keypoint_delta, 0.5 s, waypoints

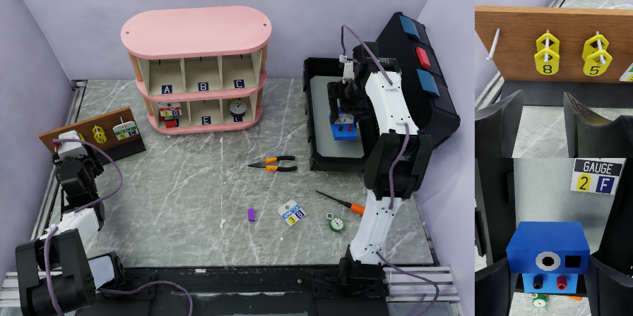R 329 803 632, -2 94 35, 100 0 6, 62. L -421 828 507, -41 19 89, 91 0 42, 39. Camera 961, 2 85 52, 100 -2 0

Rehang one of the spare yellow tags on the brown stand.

R347487412545500507463500497 L500500500504500502496500498
